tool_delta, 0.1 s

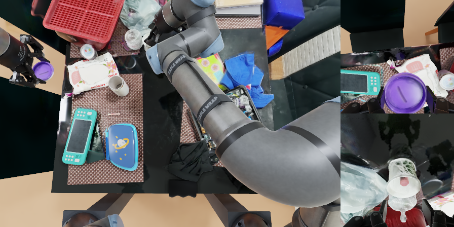R -87 661 427, -55 83 14, -26 -1 -97, 62. L -406 554 229, 0 100 0, 9 0 100, 66. Camera 755, 0 99 17, 100 0 0

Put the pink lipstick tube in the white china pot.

R496500496500499500526 L500500500500500500460
